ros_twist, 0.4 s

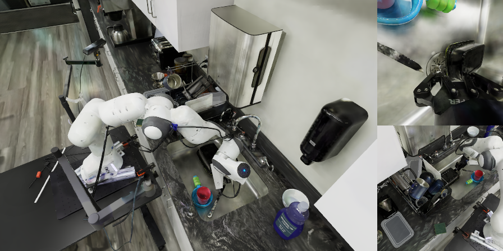R 558 -312 46, 15 52 -84, 27 80 54, 42. Camera 8 -813 1172, 37 59 -71, 85 -53 0

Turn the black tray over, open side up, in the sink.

twist: {linear: {x: 0.009, y: 0.040, z: 0.057}, angular: {x: 0.55, y: -0.18, z: -0.01}}
gripper: {position: 0.042}
